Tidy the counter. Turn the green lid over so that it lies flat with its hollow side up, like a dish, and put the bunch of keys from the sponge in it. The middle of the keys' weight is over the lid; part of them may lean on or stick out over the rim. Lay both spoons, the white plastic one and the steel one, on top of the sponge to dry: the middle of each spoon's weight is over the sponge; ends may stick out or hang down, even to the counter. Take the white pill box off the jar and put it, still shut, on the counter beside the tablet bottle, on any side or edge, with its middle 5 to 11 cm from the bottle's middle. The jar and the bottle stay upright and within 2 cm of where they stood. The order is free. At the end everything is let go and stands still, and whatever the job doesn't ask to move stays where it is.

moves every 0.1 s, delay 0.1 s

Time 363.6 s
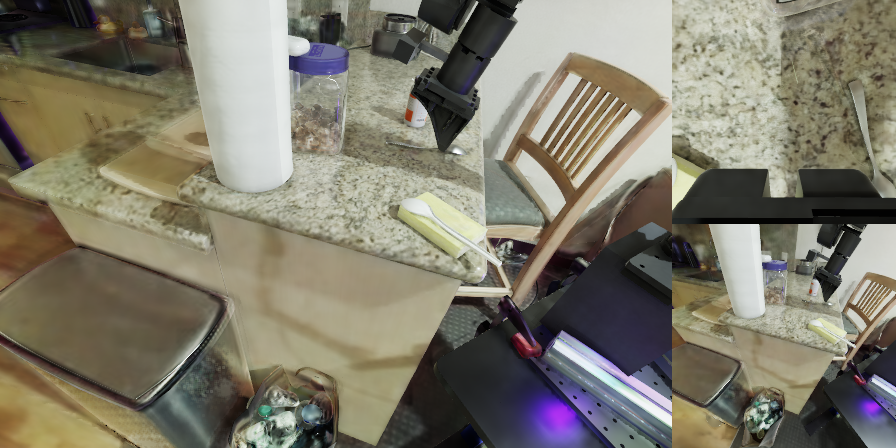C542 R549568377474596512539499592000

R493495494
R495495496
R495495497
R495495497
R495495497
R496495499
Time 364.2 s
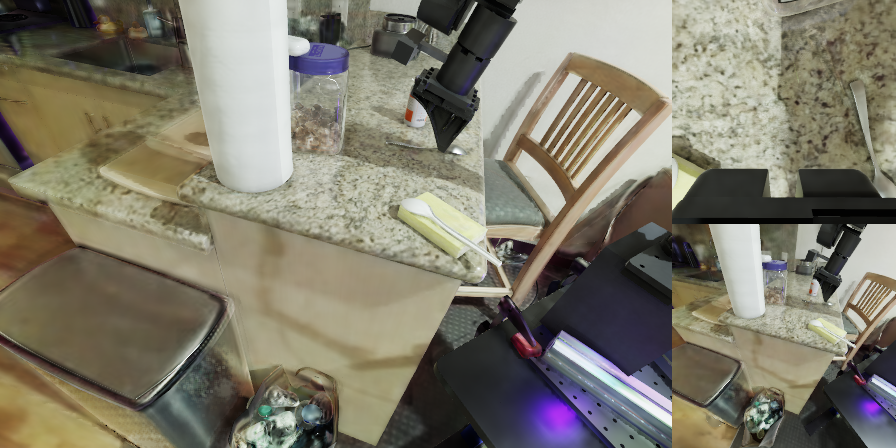C542 R549568376474596512538498592000

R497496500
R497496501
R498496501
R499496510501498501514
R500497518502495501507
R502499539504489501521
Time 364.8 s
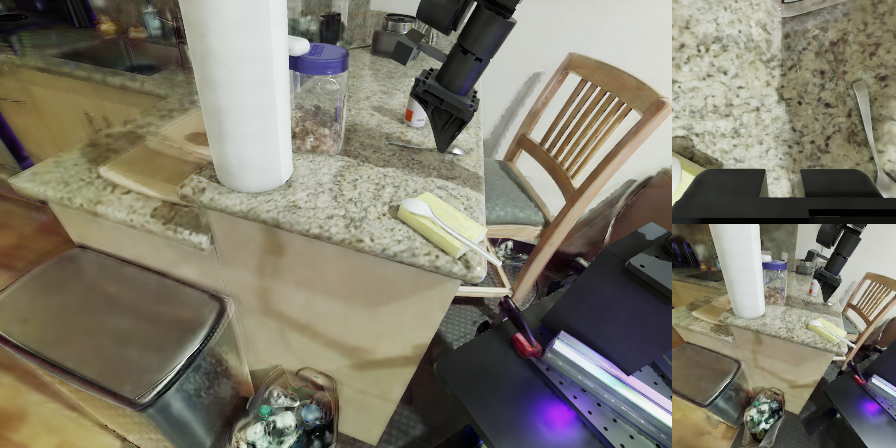C542 R548568376474596513538498593007

R505501558505483500511
R508506568505480499532
R510510565504477498515
R507510547502479498510
R503509533501482498500
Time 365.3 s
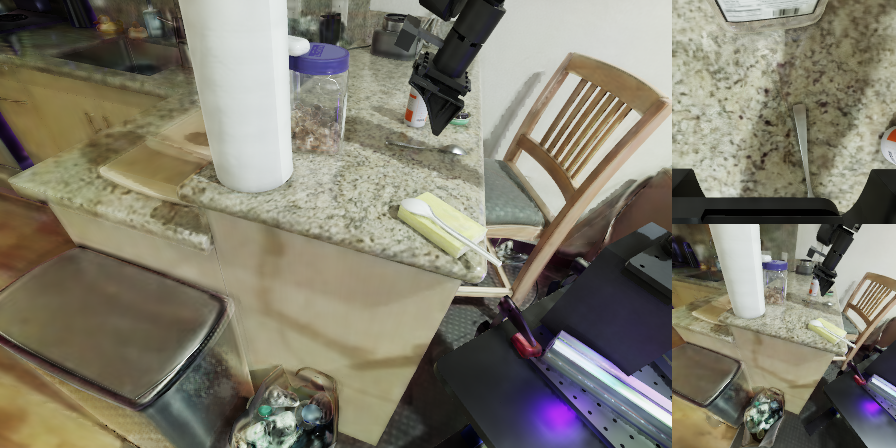C542 R551568398471595514523493597042

R500506517500487499500
R499506509500492500500
R500506505499495500500
R501506505
R501506505
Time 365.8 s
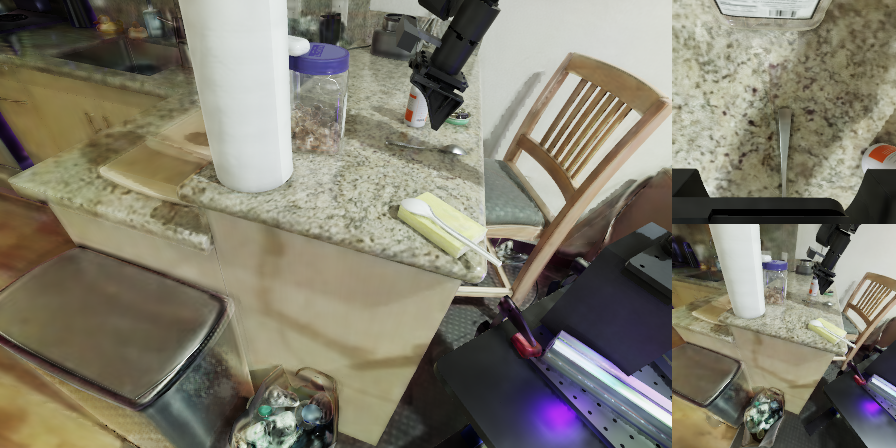C542 R551568403470594512511491599041

R501506505
R502506504
R501504502
hold
hold
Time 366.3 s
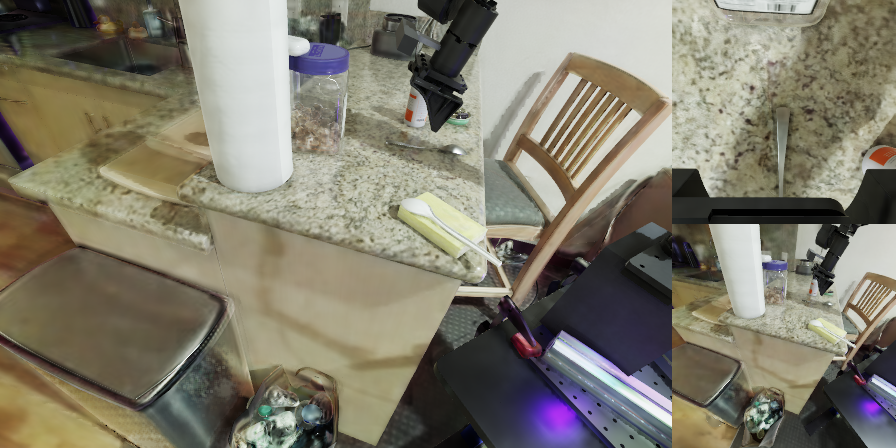C542 R551570404470595511510492599041

hold
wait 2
R503505501499501498500
R506510503498502497500
R508517504497503496500
R510521504497503495500
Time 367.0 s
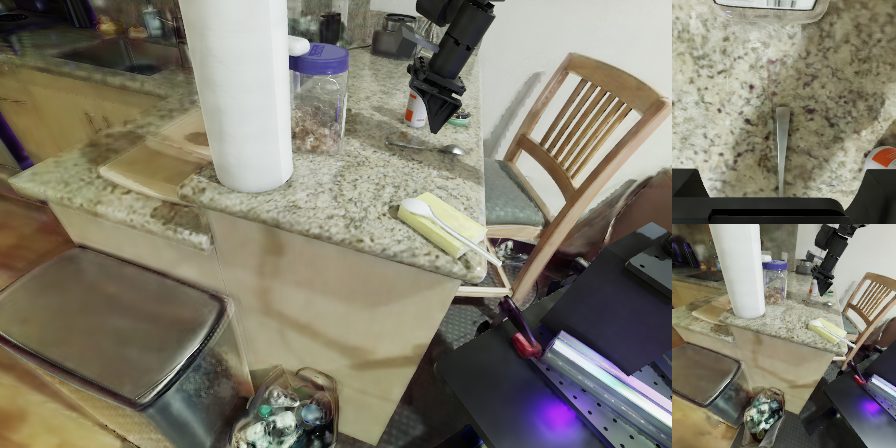C542 R552572404472596509510494599041

R509524501496502494500
R508526498496501494500
R506522498497501495500
R506517498497501496500
R504510499499501497500
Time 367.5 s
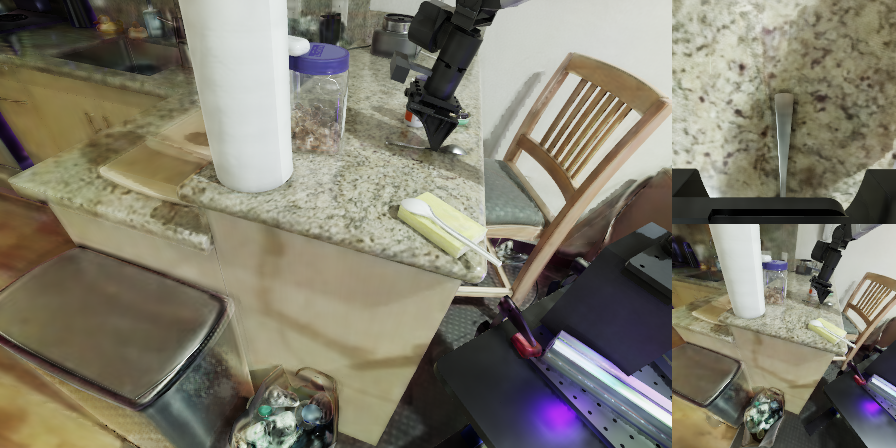C542 R555581404478597503511499599041

R503505500
R503502501
R502501501
R502501501
R502501501
R502501501
R502501501
R502501500
R502501500
R502501500
hold
R502501500
R502501500500500500460
R501501500500500500460
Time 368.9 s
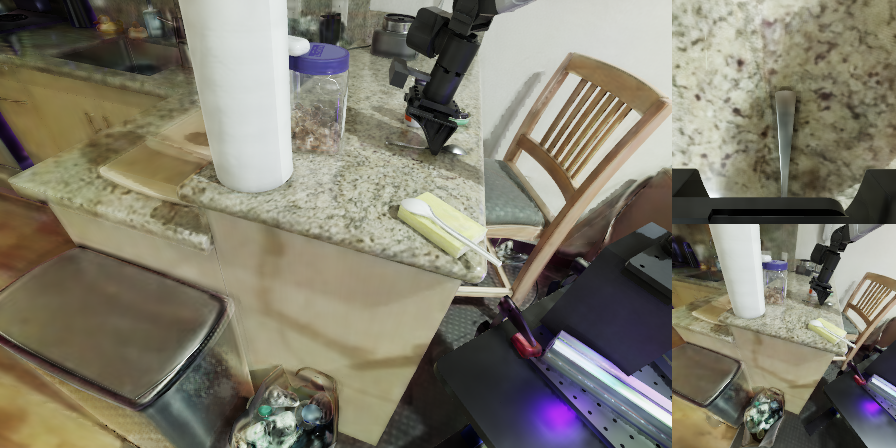C542 R555582403479598502511500599034

R501501499500500500473
R500501499500500500495
R500501498
R500501498
R500501498
R500501498
R501501498
R500501498
R501501498
R501501498
R501501498
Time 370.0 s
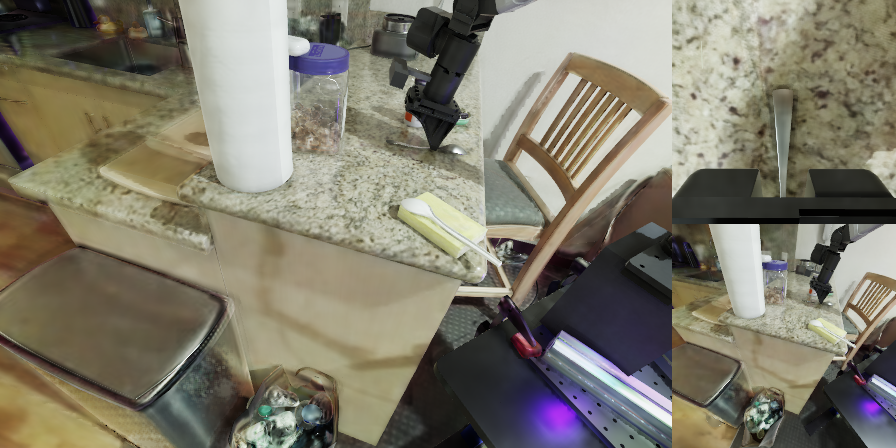C542 R555582404479598503512499599005

R501501498
R501501499
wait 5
R500492500501500501496
R498484501502500503496
R496464504506500507496
R492443507511500511496
R487432501512504514496
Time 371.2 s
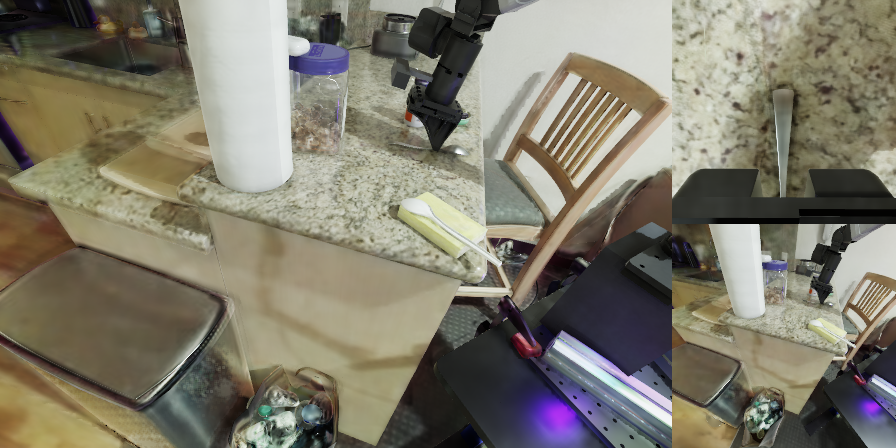C542 R556580403478598504512498599005

R483428493513507515496
R482449469507516512496
R480471446500522508496
R481486431495527506496
R481488429494531506496
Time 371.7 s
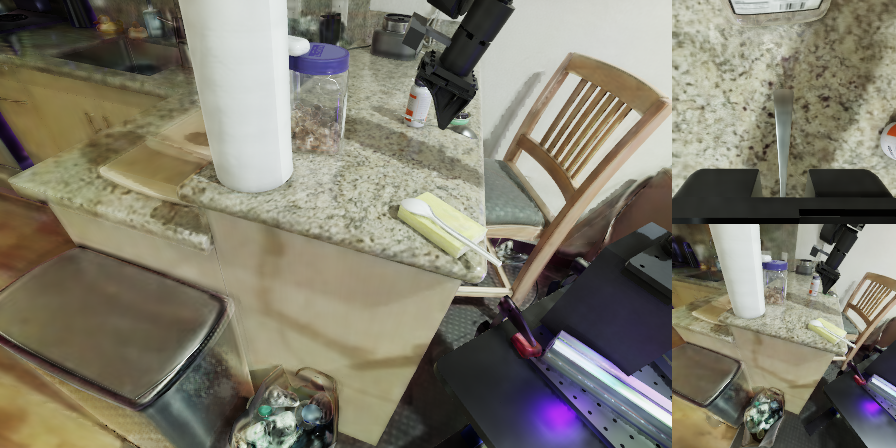C542 R552567391471595513525494597005

R481485432495534508496
R479481434496536509496
R479482433495537509496
R479483432495538509496
R483491442495534506496
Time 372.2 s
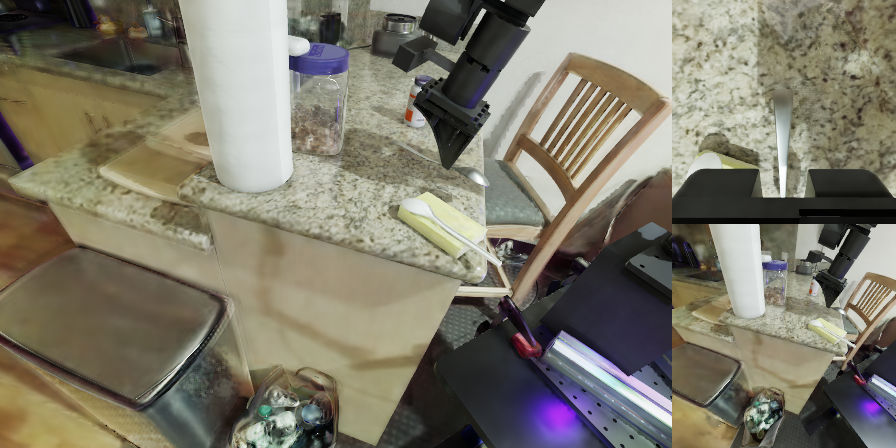C542 R547569360476596515557502582005

R486498453496530503496
R491508475497521500496
R496518491498514496496
R499521498499508494496
R499517500500504495496
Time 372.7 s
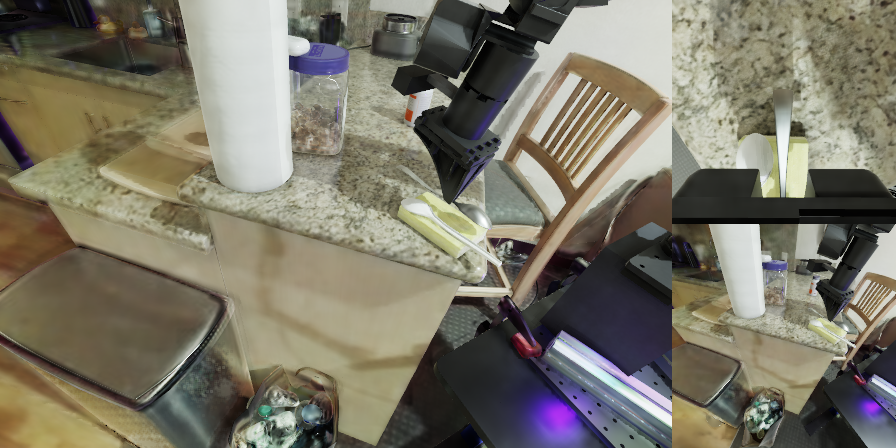C542 R545574345484597515577503564005

R495504501
R493497501
R493495501
R493495501
R493495501
R493495501
R493495501
R493495501
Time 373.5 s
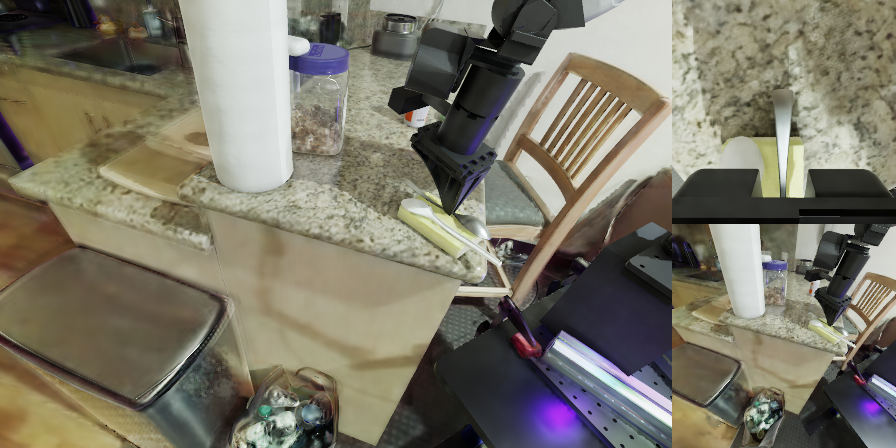C542 R546577345489598515579499562005

R493496500
R493496500
R495496500
R496497500
R498498500
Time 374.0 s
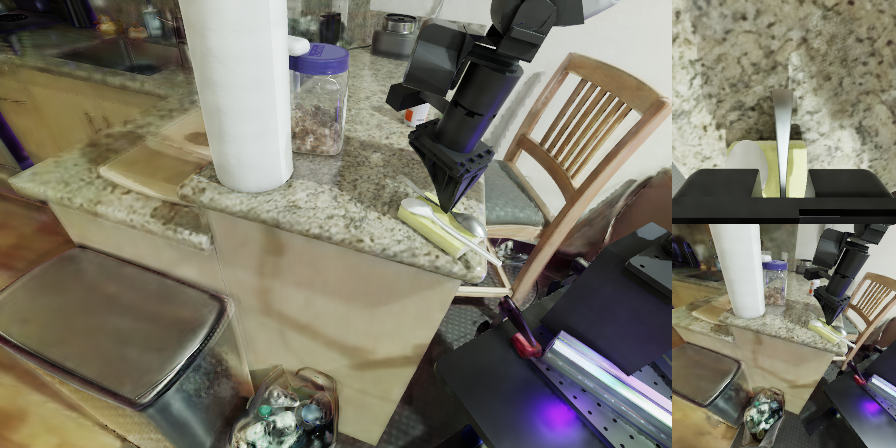C542 R545577345487598516579500562005

hold
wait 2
R500500499499500500516
R500500499499500500516
R500500499500500500514
hold
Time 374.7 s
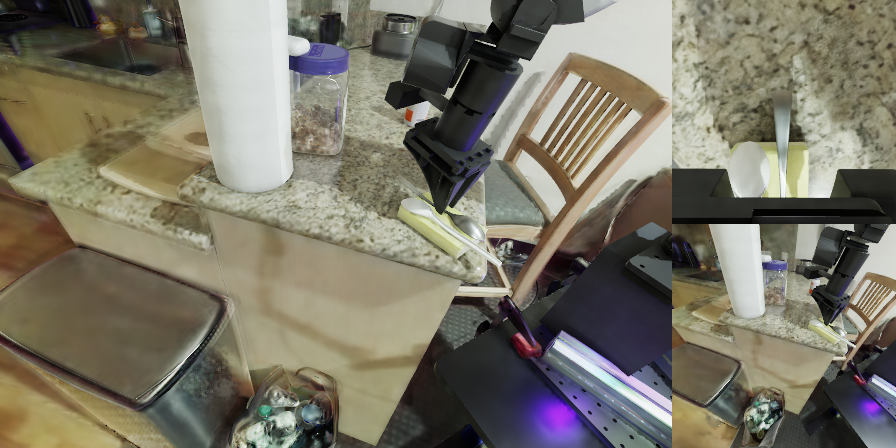C542 R544576345487598516579500562021

hold
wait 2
R500492500500500502500
R498483500501500505500
R494463501502500512500
R491444502503500519500
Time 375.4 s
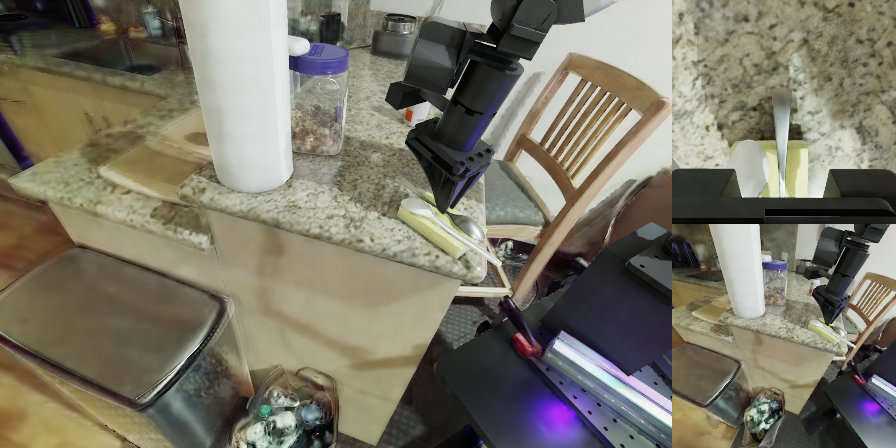C542 R545576345487598516579500562019

R481433513508498524500
R475434522511495525500
R466443537516492524500
R464448548521490522500
R464448556524490521500
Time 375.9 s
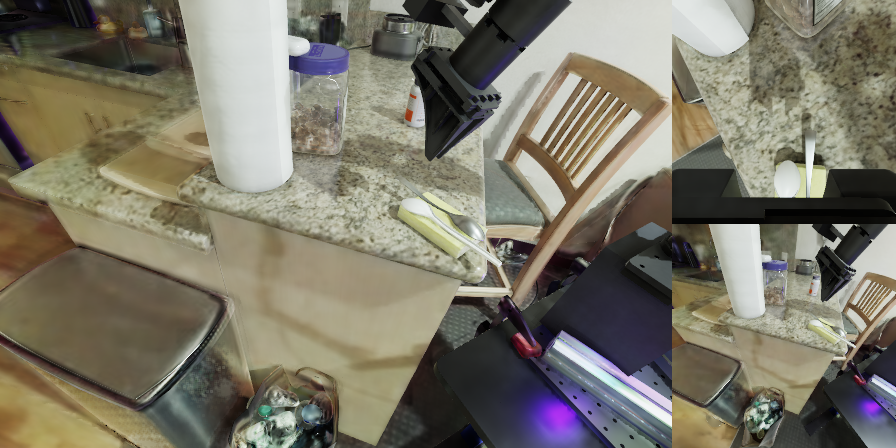C542 R533555350457587525572517567019

R465447558525489521500
R466445557526489520500
R467447556526489519500
R467451553525488518500
R466459552525487517500
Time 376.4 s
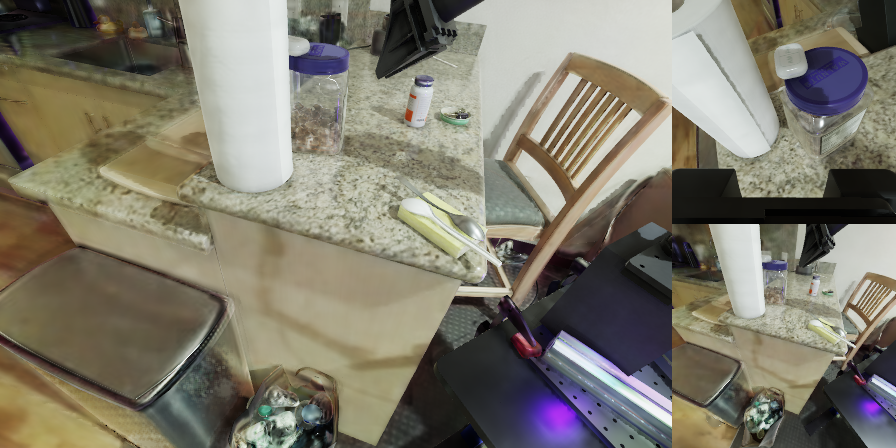C542 R515534373429556541559516579019

R465484550524487515527
R465506548523487514527
R473526538518488508532
R483544528514490502514
R494542514508493497508
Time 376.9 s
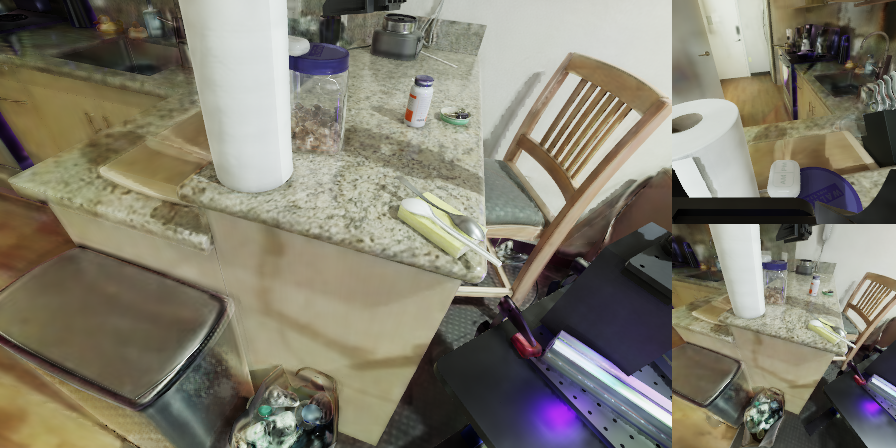C542 R497523394412517544545505589061

R501530505504495495500
R505515502502497496500
R506508503502498498500
R506508504
R506508504
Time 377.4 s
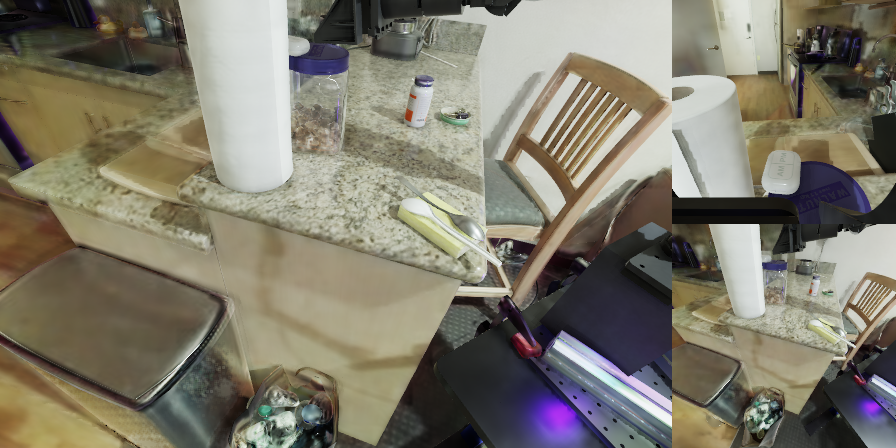C542 R495531395410517540540501591063

R506508504
R504505502
R502501501
hold
hold
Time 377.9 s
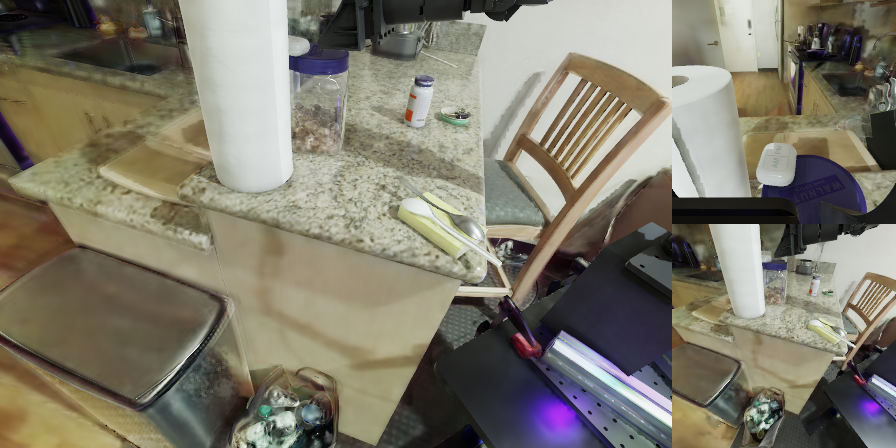C542 R496533396410519539540499592063

hold
R493500502500499501500
R485501504500498501500
R474504507500496500500
R466505510500495500500
R464502511500496501500
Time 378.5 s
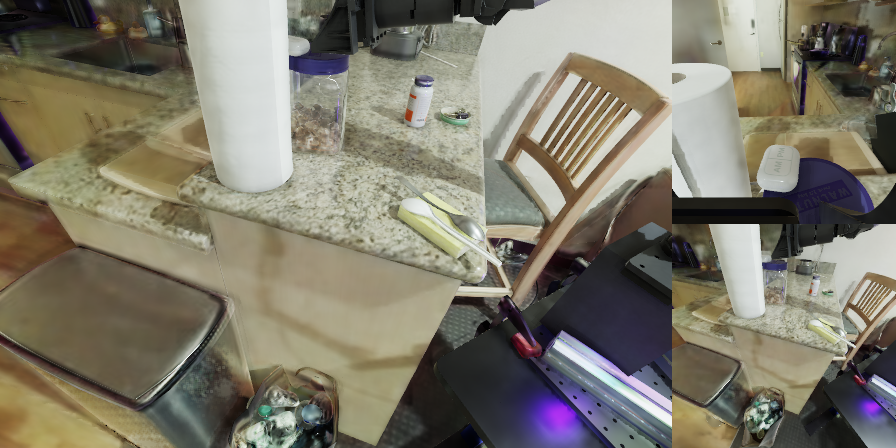C542 R492535397409519537538499593063

R465499511
R471497510
R476497507
R484496503
R489496501
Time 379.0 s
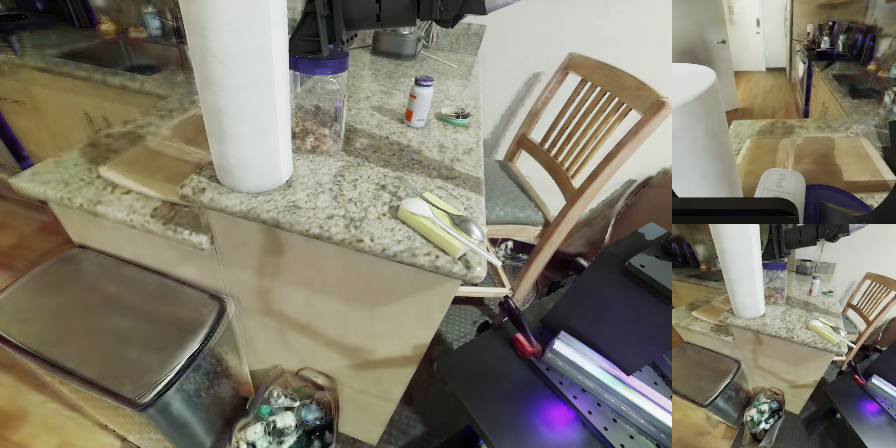C542 R482537401408519535536500593063

R492496499
R493496499
R493496499
R493496499
R494497499
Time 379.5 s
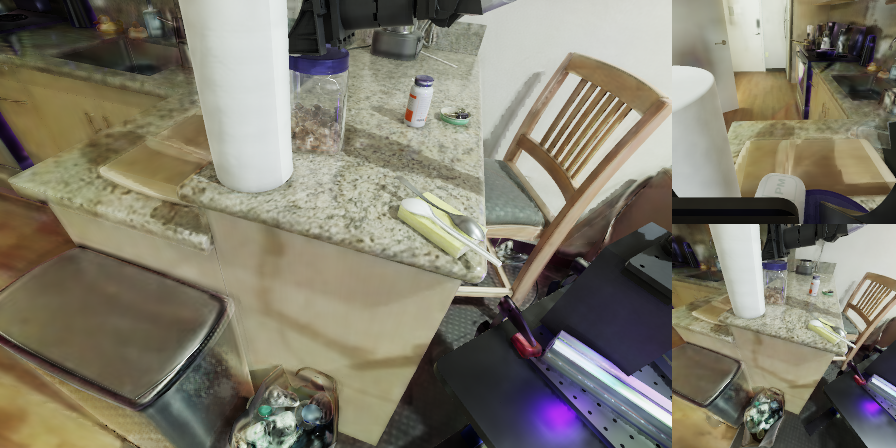C542 R481536402408518535536500593063

R496499499
R498501499
hold
hold
hold
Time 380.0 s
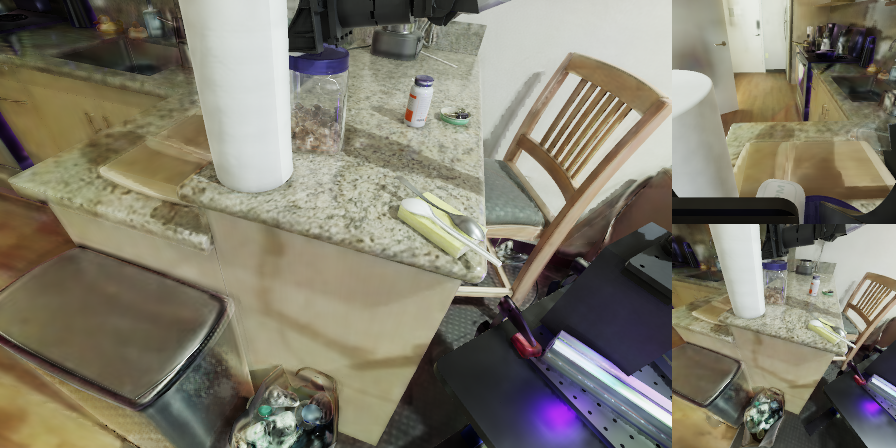C542 R481536402408518535536500593063

hold
R499500500500500500493
R499499500500500500493
R500500500500500500487
R500500499500500500487
R500500499500500500487
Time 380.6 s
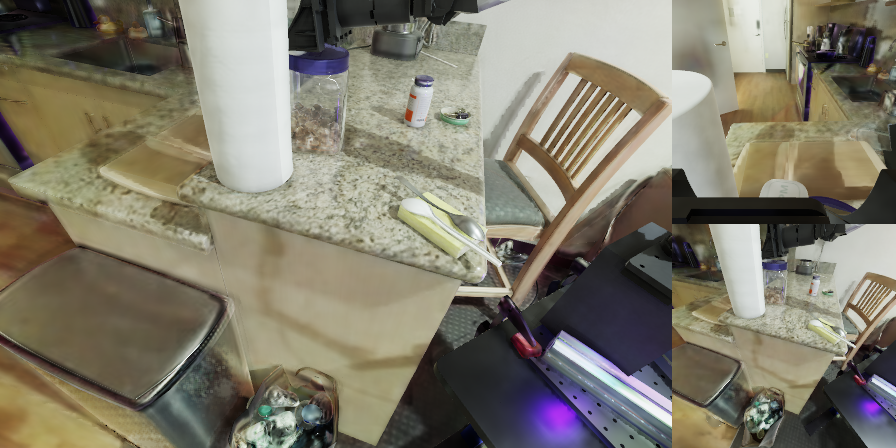C542 R480536402408518535536500593048

R500500500500500500487
R500500500500500500493
R500500500500500500487
R500500499500500500493
R500500500500500500493
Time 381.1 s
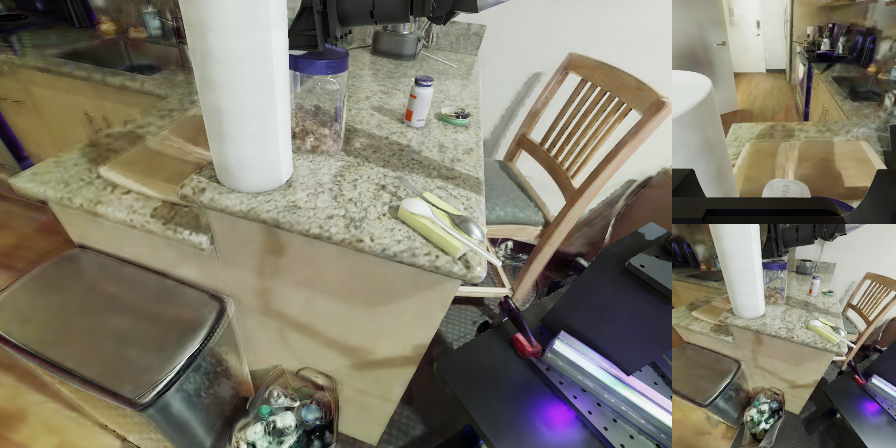C542 R480536402408518535536500593044

R500500500500500500493
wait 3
R502491499501500501490
R503482498502500503490
R506462497503501506490
R510443495505501509490
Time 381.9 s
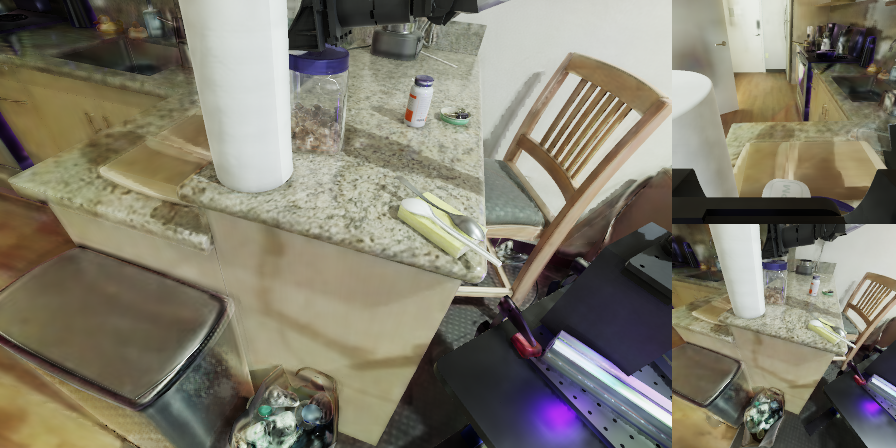C542 R480536402408518535536500593044

R524439502504509509490
R539437508504517509490
R556453519502528506490
R566474529499537502490
R571492535496542499490
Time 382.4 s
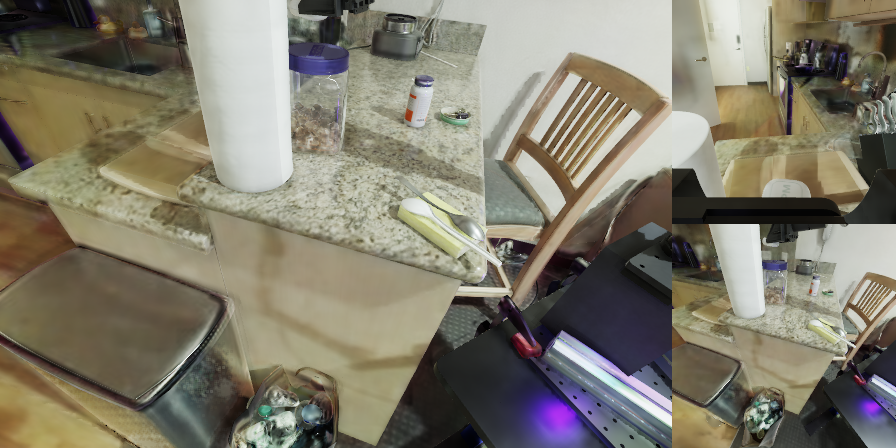C542 R490522404414512549549499587044

R575500538495545498490
R574507536496543500490
R572509534498541502490
R563524529500536504490
R556536527501532506490
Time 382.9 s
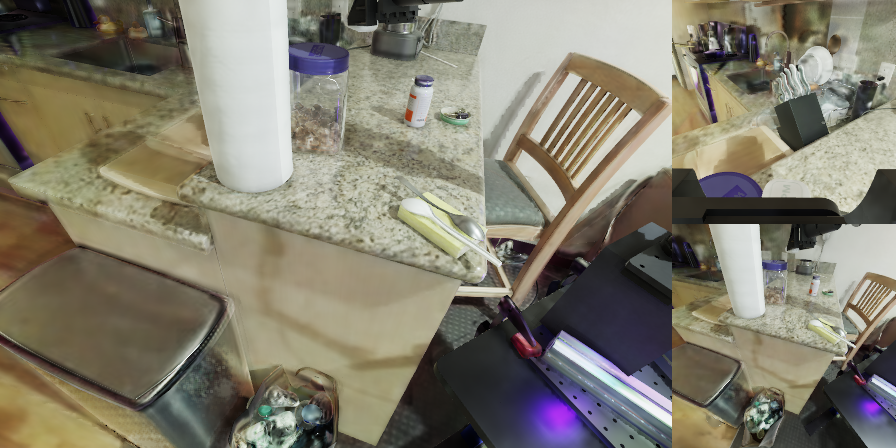C542 R512529415446518582584499555044

R550553524501527506490
R544569521501523505490
R539585518499521502490
R539594516498520499490
R534582511497516497490
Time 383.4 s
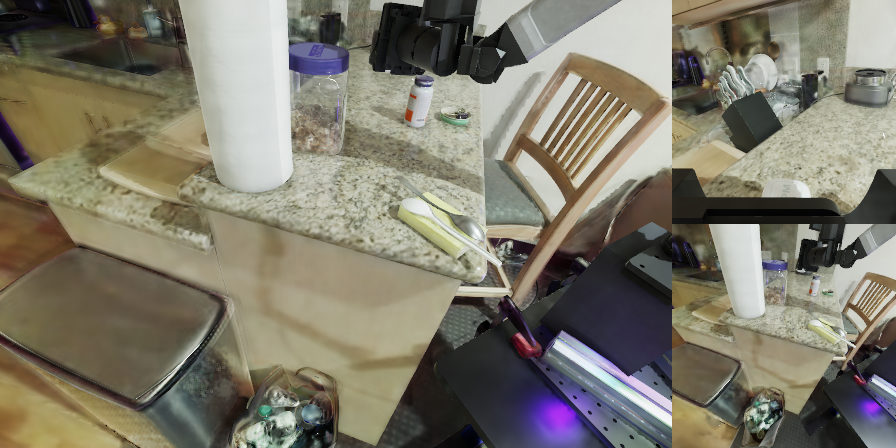C542 R524550423470509595595508529044

R531567508496512494490
R525551504496508493490
R520541503496506494490
R518532502496504495490
R517525502497504496490
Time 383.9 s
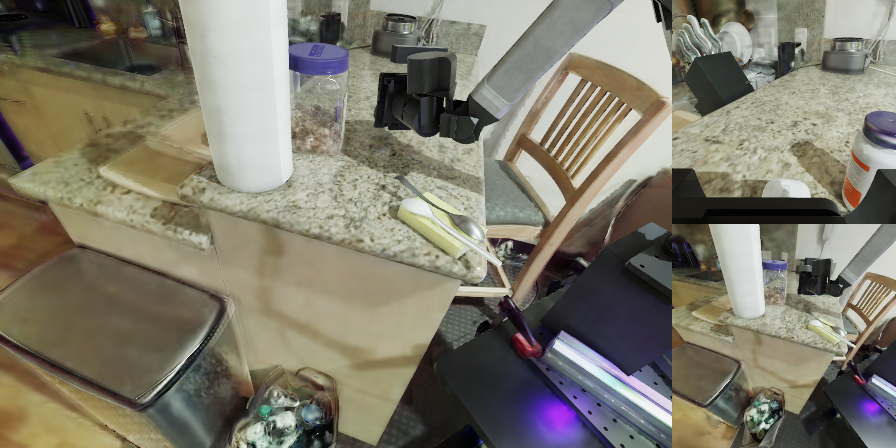C542 R530574424480515597598502520044

R515515502498504497490
R514510502499503498490
R514507503499503498490
R514506502499503498490
R514506502499503498490
R514506502499503498490
